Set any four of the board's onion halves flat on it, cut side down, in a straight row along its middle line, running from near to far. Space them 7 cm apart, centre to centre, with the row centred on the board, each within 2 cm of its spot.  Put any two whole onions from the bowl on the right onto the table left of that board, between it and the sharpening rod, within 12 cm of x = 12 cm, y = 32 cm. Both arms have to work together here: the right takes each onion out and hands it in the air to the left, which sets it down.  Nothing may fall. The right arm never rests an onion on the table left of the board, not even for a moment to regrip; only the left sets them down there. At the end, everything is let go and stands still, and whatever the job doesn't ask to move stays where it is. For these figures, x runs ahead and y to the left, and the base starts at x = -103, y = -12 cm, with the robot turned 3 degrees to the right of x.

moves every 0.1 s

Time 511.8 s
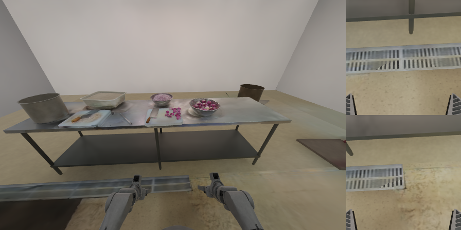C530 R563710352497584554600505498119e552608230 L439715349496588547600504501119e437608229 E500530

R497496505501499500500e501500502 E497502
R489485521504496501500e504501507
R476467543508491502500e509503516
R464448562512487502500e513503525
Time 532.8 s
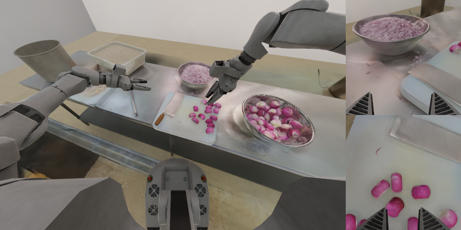C554 R543608357469595509511494599038e622532286 L456618400578551536542500409075e389548284 E500554

R468508499498502506500e493498512
R465508500497503507500e492497513
R466508500497504506500e491497514
R466508500497505506500e490496515
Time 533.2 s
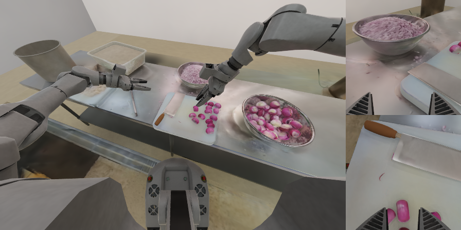C554 R531612356461592507515499599038e619531290 L456618400578551536542500409075e389548284 E500554

R467510498496506505500e489495515
R470509500496507504500e488495516
R472510499496508503500e487494516
R477513498495509501500e487493516
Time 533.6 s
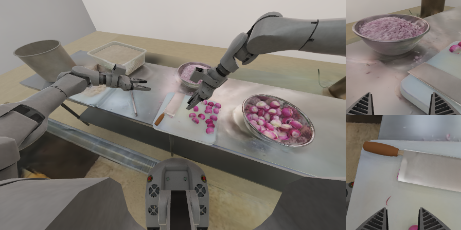C554 R517617354455589505528509596038e614529296 L456618400578551536542500409075e389548284 E500554

R482513499495509499500e486492516
R487514499496510498500e486492515
R492515498496511497500e487491513
R496515499496511495500e486490514
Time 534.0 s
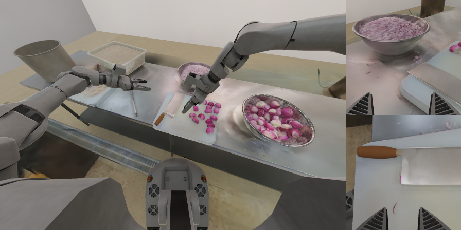C554 R513624352459591504543515589038e609526302 L456618400578551536542500409075e389548284 E500554

R500514501496511494500e485490514
R505514499496510493500e485490513
R510513499497510491500e486490511
R514512499497510490500e486490510
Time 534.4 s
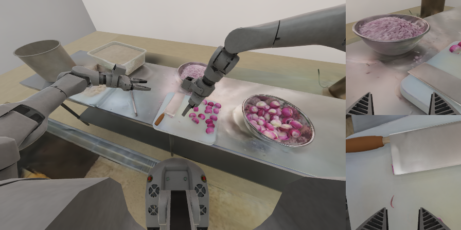C554 R516630350470595504558515580038e603522307 L456618400578551536542500409075e389548284 E500554

R518512497497510490500e487490509
R520510497498509490500e489490508
R520507499498508490500e489490507
R519505500499508490500e489491507
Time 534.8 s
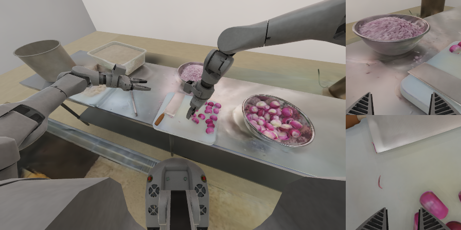C554 R525634348484599503570509571038e598519310 L456618400578551536542500409075e389548284 E500554

R520504500499507491500e490492506
R518503499499506492500e492492505
R516501501499505493500e492493504
R512500501500504494500e494495503
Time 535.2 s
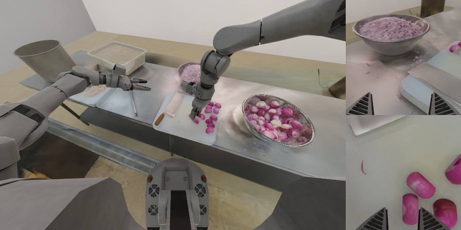C554 R532635346495600501576503565038e595516311 L456618400578551536542500409075e389548284 E500554

R510500501500502496500e496497502
R506501501500501498500e498498501
R504500501e499499501
R502500501
